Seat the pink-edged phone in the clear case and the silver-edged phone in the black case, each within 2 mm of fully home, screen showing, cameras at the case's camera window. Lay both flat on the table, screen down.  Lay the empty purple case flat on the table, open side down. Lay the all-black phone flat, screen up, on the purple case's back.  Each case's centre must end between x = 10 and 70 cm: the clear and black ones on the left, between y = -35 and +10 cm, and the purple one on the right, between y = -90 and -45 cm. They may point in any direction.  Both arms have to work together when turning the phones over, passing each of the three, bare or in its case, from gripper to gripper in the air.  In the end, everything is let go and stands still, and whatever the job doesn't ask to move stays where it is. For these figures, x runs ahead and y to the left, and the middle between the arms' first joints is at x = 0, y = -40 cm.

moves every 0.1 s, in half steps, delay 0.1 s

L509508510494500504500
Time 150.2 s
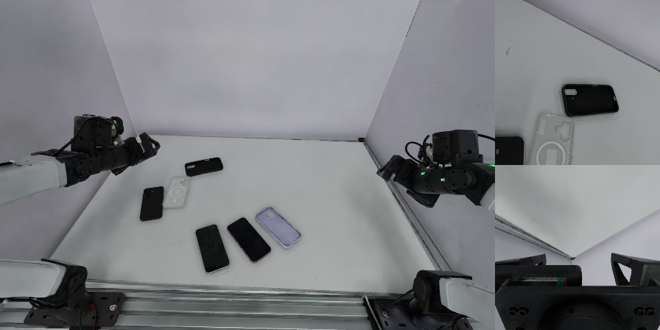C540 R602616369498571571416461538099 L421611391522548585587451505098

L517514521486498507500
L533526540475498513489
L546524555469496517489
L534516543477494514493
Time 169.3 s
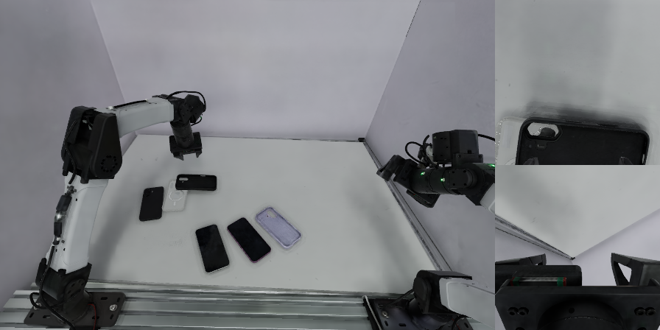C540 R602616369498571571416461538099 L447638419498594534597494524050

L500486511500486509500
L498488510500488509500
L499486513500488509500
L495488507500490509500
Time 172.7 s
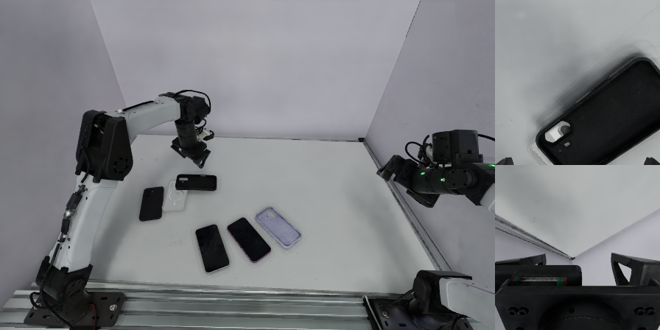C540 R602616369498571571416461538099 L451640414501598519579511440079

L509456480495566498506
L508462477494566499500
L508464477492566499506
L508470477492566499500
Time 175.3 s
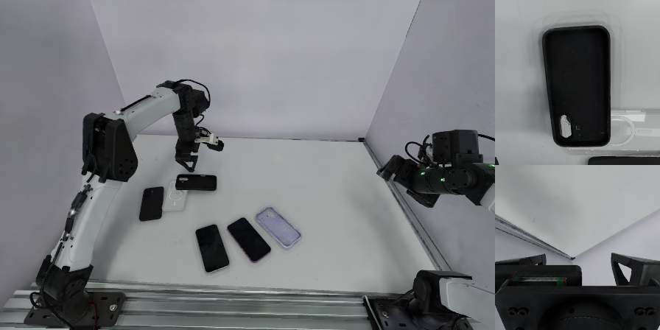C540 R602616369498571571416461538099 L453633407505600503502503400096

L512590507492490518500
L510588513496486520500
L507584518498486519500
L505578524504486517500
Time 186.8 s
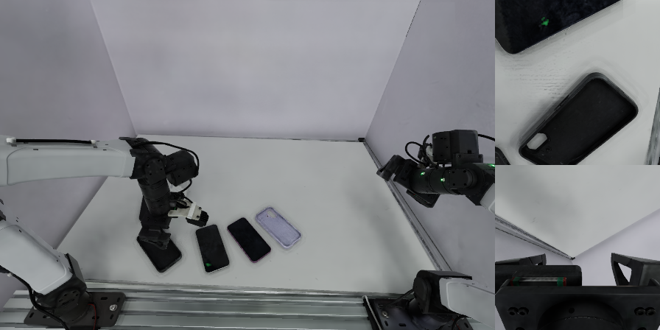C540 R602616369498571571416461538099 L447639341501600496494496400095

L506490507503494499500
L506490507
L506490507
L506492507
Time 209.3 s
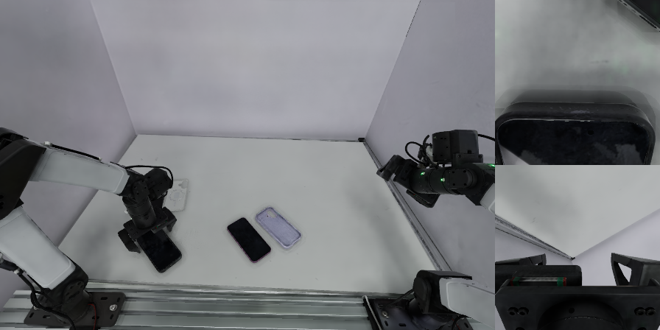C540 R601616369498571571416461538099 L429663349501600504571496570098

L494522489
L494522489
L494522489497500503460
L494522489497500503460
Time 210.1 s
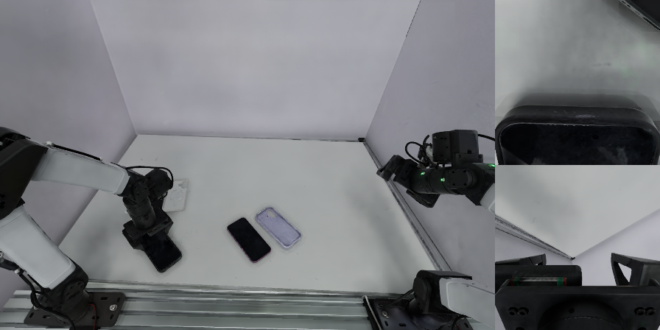C540 R601616369498571571416461538099 L429664348500600504571497570075

L497504492
L499488493
L499460493
L501430494498500499490
L502430496
L517420505505502489490
L529424508507504484490
R482500501499496506500 L549430513512508473490
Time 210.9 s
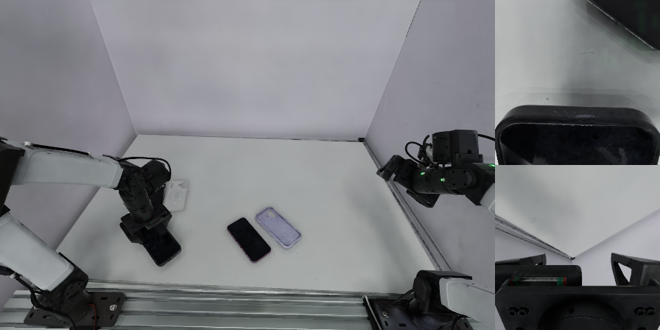C540 R601616369498571571416461538099 L429656350502600506571495570075

R464500502499490513500 L572430525519512460490
R437498505498484525500 L586434529525514454490
R414498508497478536500 L595436533527514448490
R424496508498480534500 L585444531524512456490
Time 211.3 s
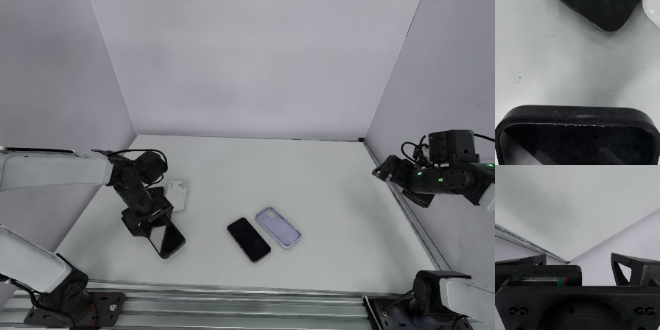C540 R596617369491571569416457534099 L435649352514598513572481567075

R418490512501480538500 L586444533525512454490
R411484514502478540500 L588444534525514452490
R420486513502482536500 L579448528523512458490
R412488512501478538500 L586442529525514452490
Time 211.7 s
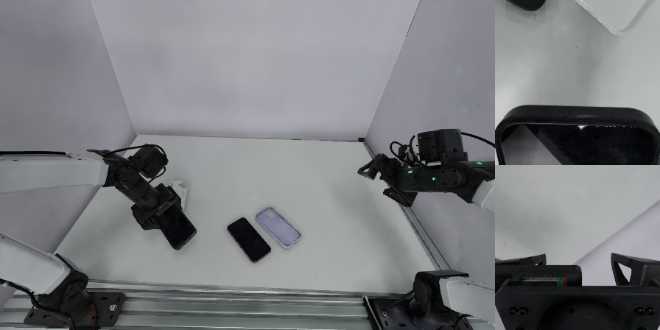C540 R585617370473570566421444526099 L443644357530593522570463561075

R410488511502478540500 L589438530528514451490
R421490511502480536500 L580442526525512454490
R414492508499478537500 L587436530528514451490
R410490511499478541500 L592428534530514447490
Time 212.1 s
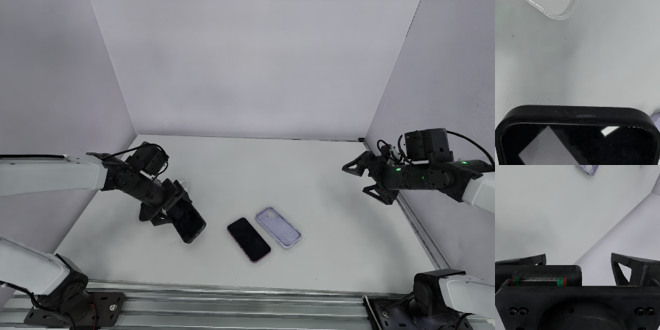C540 R573616371455564562429433519099 L451641360544585528566448554075

R422492509499480537500 L586432529526512450490
R414492506498478539500 L590424533530514447490
R411486509499476541500 L594422535530514446490
R421484507502478536500 L586428529528514451490
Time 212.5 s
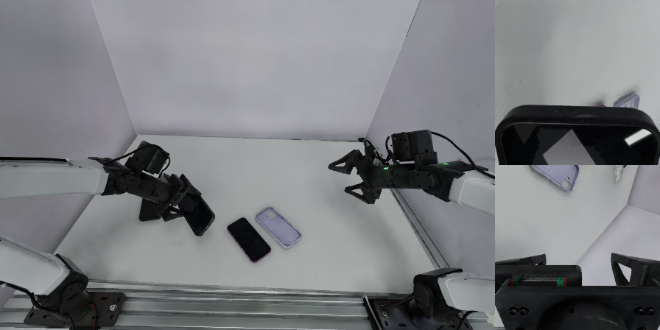C540 R561616372440557556438422514099 L459637364557574535559433546075

R413486505500476539500 L591424531529516449490
R410482506501476542500 L594422530530516446490
R421482507503478538500 L585424526526516450490
R415482504502476540500 L588418528530516447490
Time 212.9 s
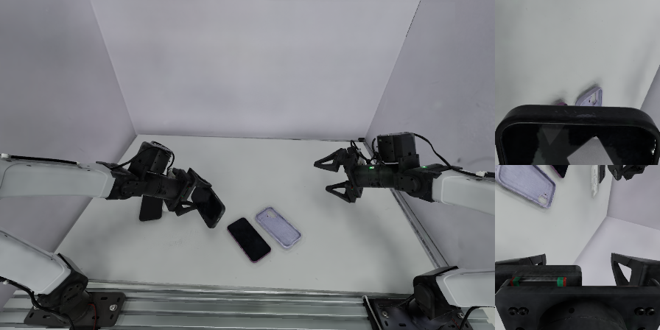C540 R549617373426548548450414509099 L468634368569561539549421537075

R413474505503476543500 L592408529533518445490
R422474503505478537500 L583412525531518448490
R416474503504476541500 L586408522534518447490
R416470503506476542500 L586400522536518444490
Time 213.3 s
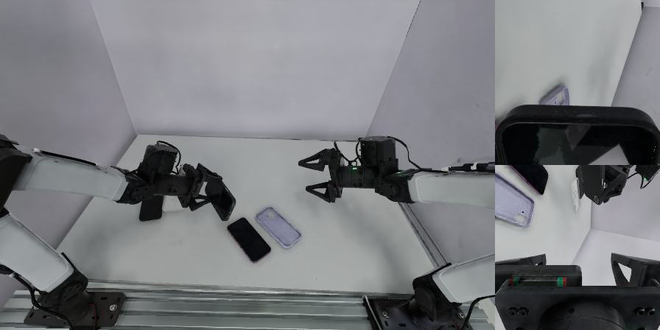C540 R537617374415536539464407507099 L476631373578547541537412529075

R427470503505478539500 L580402517534518447490
R430472500504478537500 L576400516533518449490
R439462500506480536500 L567394516534516452490
R443460501508482532500 L565390515534516452490
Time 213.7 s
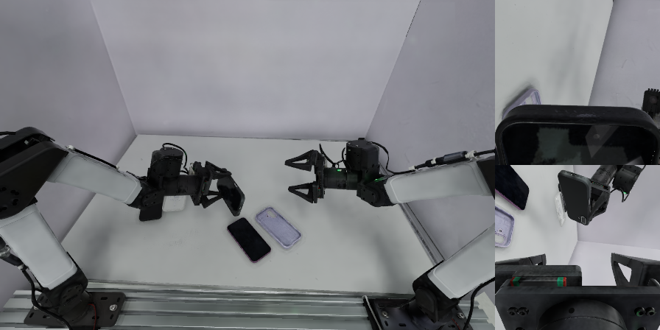C540 R526618375408523530478403506099 L484629376585533542526406521075

R448462499507482529500 L562390514533516455490
R457456503510486526500 L556388511532516457490
R466458503509488524500 L550390506530514461490
R471464502509490519500 L545398502529514464490
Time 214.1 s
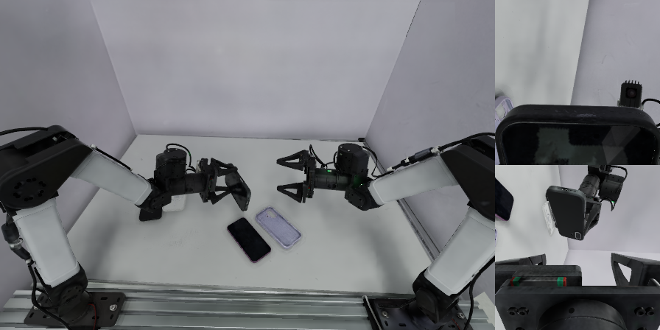C540 R519617375404513524488401505099 L489626379588521542516402515075

R473468501508490517500 L542406499527514468490
R473472501506490516500 L539410500524514469490
R476474500504490515500 L538412499524512469490
R478478499505492513500 L536412498524512471490
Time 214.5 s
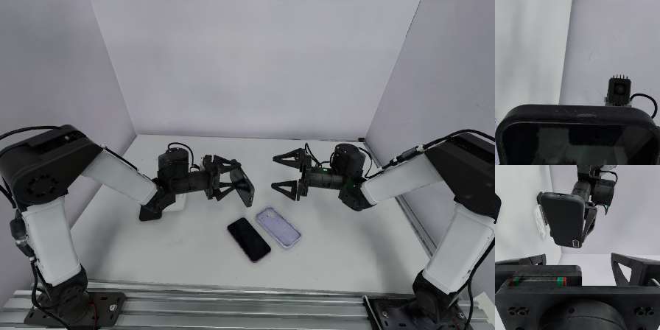C540 R516615376403507521494400504099 L492624380590514541511401511075

R486478498504494511500 L530416496523512473490
R490478498506496507500 L527418494521510477490
R494480499506496507500 L523420493519510478490
R494484499505496504500 L521424492519510478490
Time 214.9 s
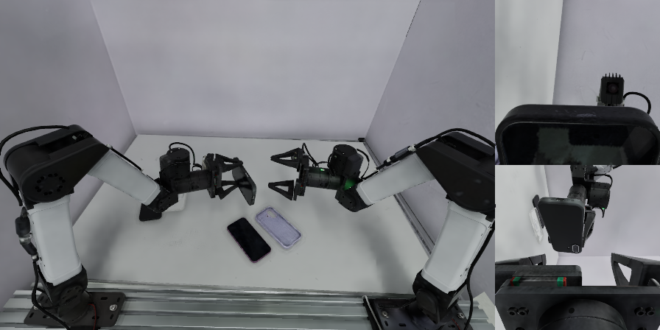C540 R514614375402504520497400504099 L494622381591510541508401509075

R494484499505496504500 L521424492518510479490
R493486501503498503500 L521426492518510479490
R496490500 L518432493517508481490
R496496498 L513446495515506485490
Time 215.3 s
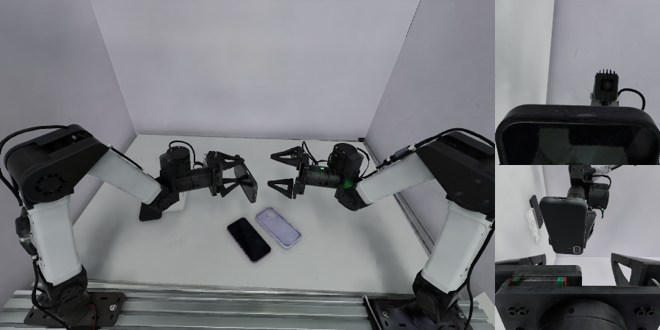C540 R514613376402502519498400502099 L495619380592506539504400506075

R498500499 L503464497511504490490
L500480500507502494490
L497490501
L497498503
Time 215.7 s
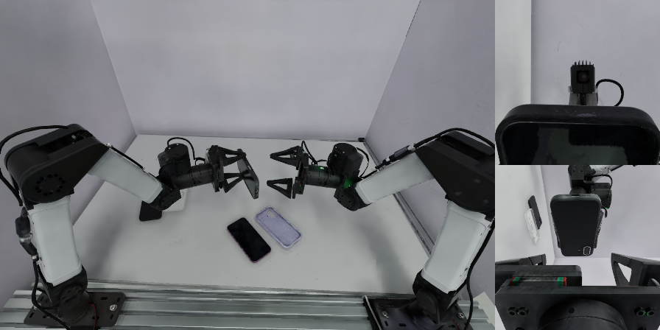C540 R513612375402502518499400502099 L497613379593498536498400500075

L498500504
L498502504
R485500494
R470500485
R453500477
R452502481
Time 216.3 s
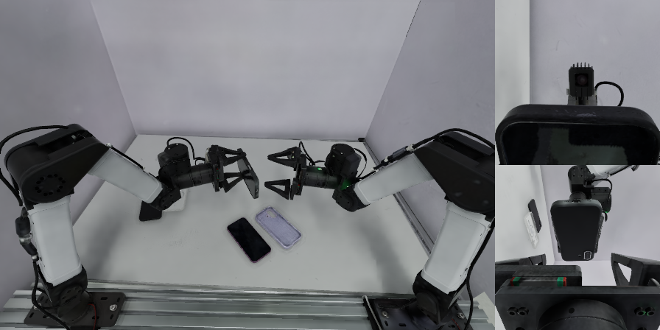C540 R510612373401502516499400502099 L497613379593498536498400500075

R458504490500506500500
R472504503500508500500
R480504506500510500500
R482500507500510500500
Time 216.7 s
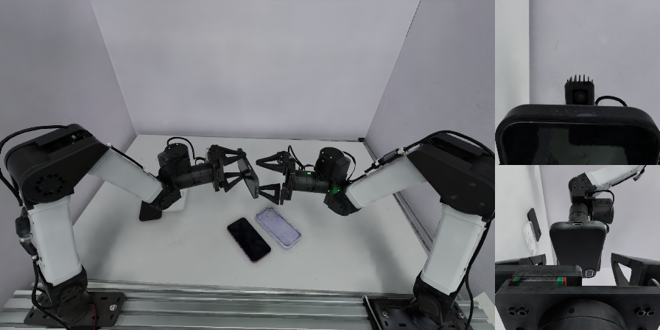C540 R503613369401502514499400502099 L497613379593498536498400500075

R482498505500508500500
R482498505500508500500
R486500507500508500500
R489504506498508499500
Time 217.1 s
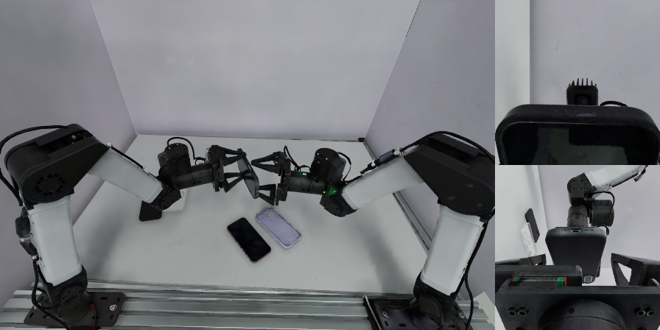C540 R500612368401501515499400501099 L497613379593498536498400500075

R487504505498506499500
R490502507498506499500
R496502509501506498500
R500504509499506497500
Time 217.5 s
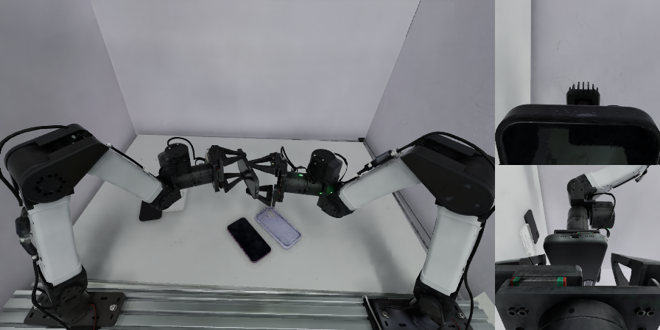C540 R498612367401501515499400501099 L497613379593499536498400501075

R502504510499506497500
R502504510499506497500
R502504510499506497460
R503504508499506497460
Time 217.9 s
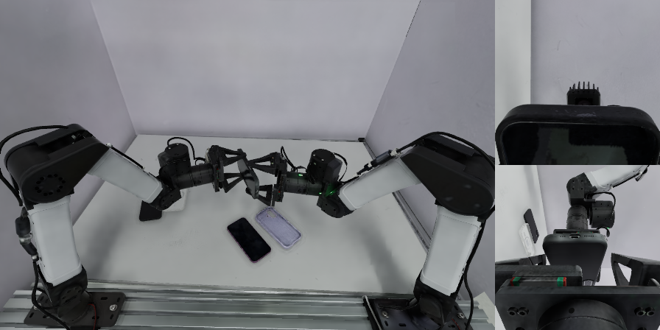C540 R498612367401501516499400502092 L497613379593499536498400501075

R502504505501504498466
R502500505500504500476
R502500505500504500476
R502500505500502500476
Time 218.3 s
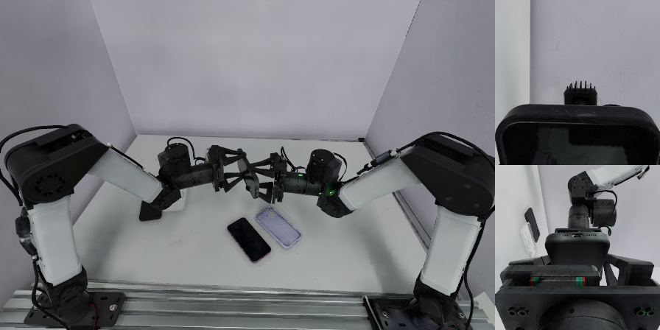C540 R498613368401502516499400502075 L497613379593498536498400501075

R502500505
R502500505
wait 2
L500500500500500500525
L500500500500500500525
L500500500500500500523
R499490493505496504490 L499506497
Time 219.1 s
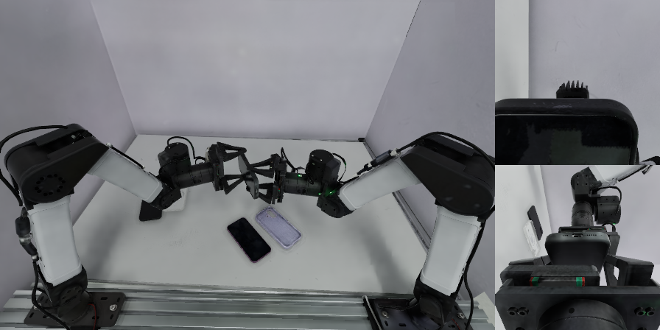C540 R498614369402504519497400504075 L497612380593498536497400500098

R497488492505496504490 L499506497
R497488492505496504490 L499506497
R499488493505496504490 L496506498
R500488496505496504490 L482506492
R500488496505496504490 L464506487
R498488495505498504490 L439508475499500506500
R498492495 L417508470500500511500
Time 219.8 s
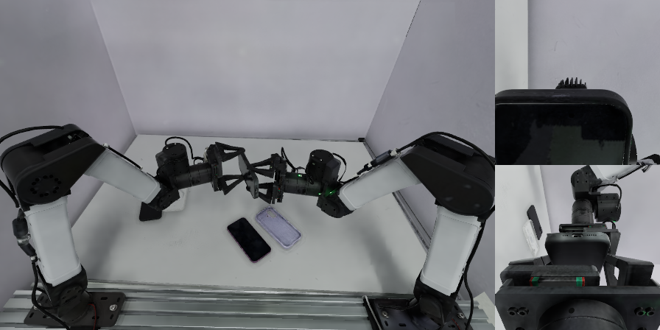C540 R498614369402503519497400503075 L495612378593498537497400500099

R500496496 L429510473500502511500
R497506501505498493490 L430516470497504523500
R494516504506498485490 L431528468494504534500
R494516504506498485490 L445544471489504535500
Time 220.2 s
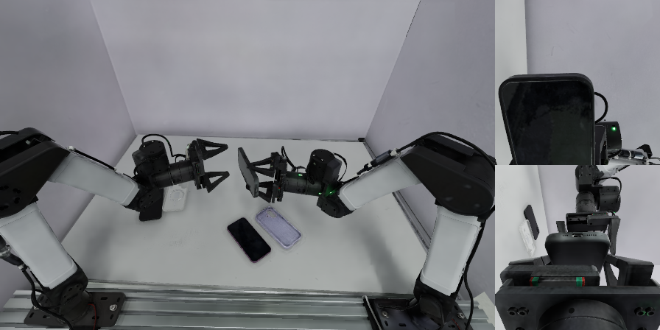C540 R498613369402502518498400501075 L483607376592498539500400495099

R488528512510498472490 L437546470489504541500
R484538517514496463490 L434562467486504551500
R479546519519496452490 L418572464482502560500
R480554520520496445490 L408560460485502563500
